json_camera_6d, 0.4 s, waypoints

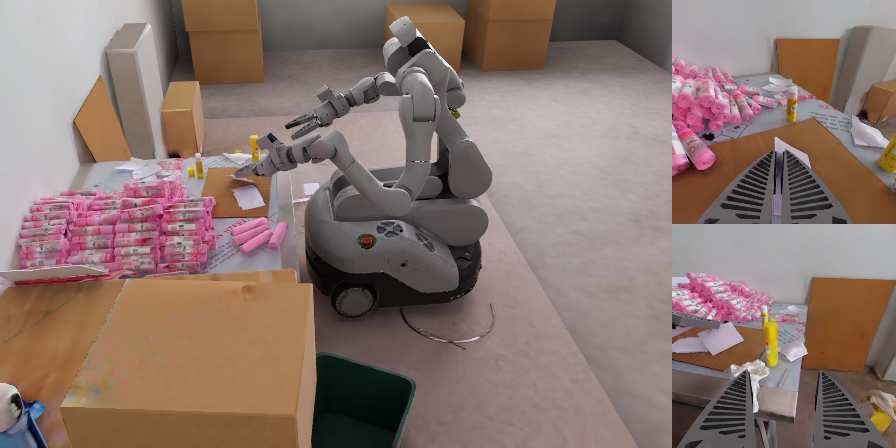R -170 -354 2262, -88 48 0, -29 -54 79, 87. L -337 -176 2053, -81 20 55, 38 -54 76, 8. Base. Camera 1084, 0 -83 -56
{"right": {"position": [-0.170, -0.354, 2.262], "rotation": [-0.374, -0.696, -0.613, -0.293, -0.538, 0.790], "gripper": 0.087}, "left": {"position": [-0.337, -0.176, 2.053], "rotation": [-0.445, -0.820, -0.361, 0.375, -0.536, 0.756], "gripper": 0.008}, "base": [0.000, 0.000, 0.000]}

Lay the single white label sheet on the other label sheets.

{"right": {"position": [-0.199, -0.362, 2.224], "rotation": [-0.356, -0.677, -0.644, -0.397, -0.514, 0.760], "gripper": 0.075}, "left": {"position": [-0.327, -0.168, 2.037], "rotation": [-0.399, -0.865, -0.305, 0.531, -0.489, 0.692], "gripper": 0.000}, "base": [0.000, 0.000, 0.000]}
